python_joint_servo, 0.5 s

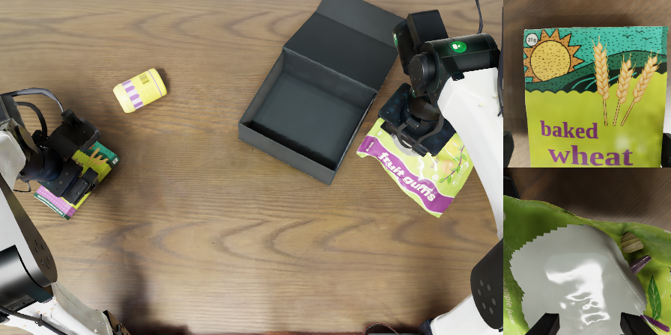R joints 10 101 90 -77 5 52, 326 -213 175, 4 -10 -99, -66 -75 5, 34. L joints 26 107 62 -37 15 63, 329 365 32, 23 -17 -96, -60 -80 -1, 90. Camera 22 39 913, 33 0 -94, -1 -100 0
right.servo_j([0.170, 1.757, 1.563, -1.350, 0.093, 0.905])
right.gripper.move(0.034)
left.servo_j([0.445, 1.869, 1.081, -0.643, 0.264, 1.096])
left.gripper.move(0.090)

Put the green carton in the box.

right.servo_j([0.245, 1.839, 1.894, -1.510, 0.057, 0.521])
right.gripper.move(0.027)
left.servo_j([0.447, 1.872, 1.047, -0.630, 0.256, 1.088])
left.gripper.move(0.079)
